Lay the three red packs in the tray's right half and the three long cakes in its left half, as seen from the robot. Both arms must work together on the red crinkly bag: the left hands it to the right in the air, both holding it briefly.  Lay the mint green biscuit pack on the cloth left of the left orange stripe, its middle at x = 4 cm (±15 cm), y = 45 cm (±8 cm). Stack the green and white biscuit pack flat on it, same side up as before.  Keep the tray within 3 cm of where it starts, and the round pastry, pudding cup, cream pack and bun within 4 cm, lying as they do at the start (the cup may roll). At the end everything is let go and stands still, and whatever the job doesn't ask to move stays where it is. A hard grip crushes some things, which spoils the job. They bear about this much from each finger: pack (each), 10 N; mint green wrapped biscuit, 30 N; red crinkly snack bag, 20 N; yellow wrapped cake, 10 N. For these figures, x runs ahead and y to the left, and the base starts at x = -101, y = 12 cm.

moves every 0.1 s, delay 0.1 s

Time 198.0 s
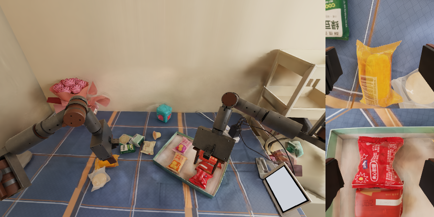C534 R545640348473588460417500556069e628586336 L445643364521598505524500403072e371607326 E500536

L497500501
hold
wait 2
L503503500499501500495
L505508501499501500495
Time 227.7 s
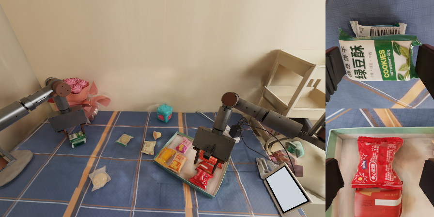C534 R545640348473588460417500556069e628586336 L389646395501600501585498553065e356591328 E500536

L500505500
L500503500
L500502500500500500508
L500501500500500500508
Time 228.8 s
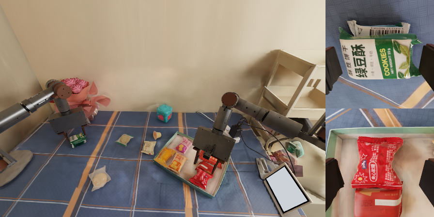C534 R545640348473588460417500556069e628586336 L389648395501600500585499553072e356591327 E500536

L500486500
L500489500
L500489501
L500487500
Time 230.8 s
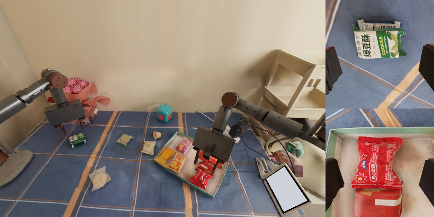C534 R545640348473588460417500556069e628586336 L389637395501600501585499553072e356586329 E500536

hold
hold
hold
hold
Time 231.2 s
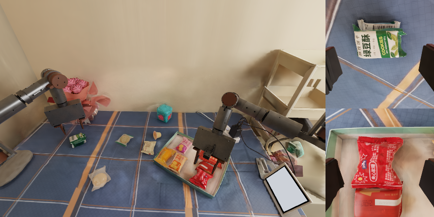C534 R545640348473588460417500556069e628586336 L389637395501600501585499553072e356586329 E500536

done
